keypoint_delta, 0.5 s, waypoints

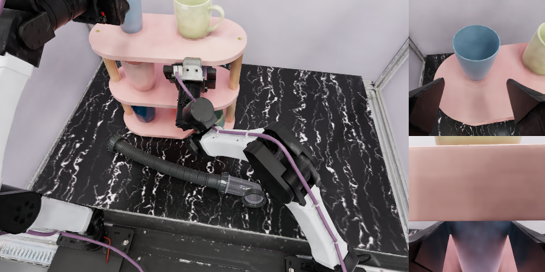R -29 487 580, 8 -41 91, 100 0 -8, 77. L -208 294 540, 24 19 95, 97 -1 -24, 87. Camera 767, 0 83 56, 100 0 0

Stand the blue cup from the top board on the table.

R495502443518505502486503502 L500499500506501498498501502
